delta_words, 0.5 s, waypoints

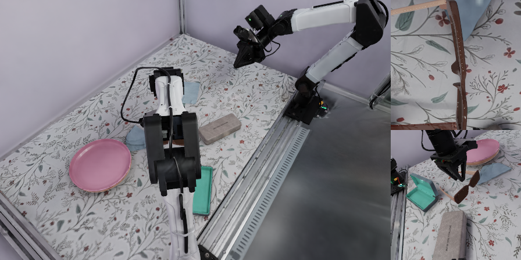R 149 510 696, -69 29 -67, -59 31 74, 2. L -69 632 481, 1 100 6, 11 -7 99, 23. Camera 714, 0 79 62, 100 0 0

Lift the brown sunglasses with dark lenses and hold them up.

R right 1 down 2 near 1 tipright 1 open 1 L right 7 down 7 away 1 tipnear 1 cw 1 tipleft 10 open 1
